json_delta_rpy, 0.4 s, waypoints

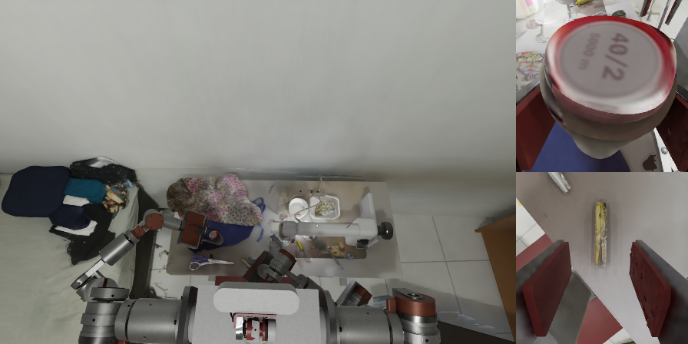R 220 43 99, 24 30 -92, 79 -62 0, 35. L 334 215 158, -11 -81 -57, -99 14 -1, 48. Camera 28 -12 1475, 44 3 -90, 4 -100 -1

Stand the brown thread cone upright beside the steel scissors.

{"right": {"position": {"x": 2.7, "y": 0.7, "z": 0.9}, "rotation": {"roll": 0.1, "pitch": 0.1, "yaw": -0.2}, "grip": 0.41}, "left": {"position": {"x": -77.8, "y": 145.0, "z": -23.8}, "rotation": {"roll": -0.1, "pitch": 0.5, "yaw": 0.2}, "grip": 0.03}}
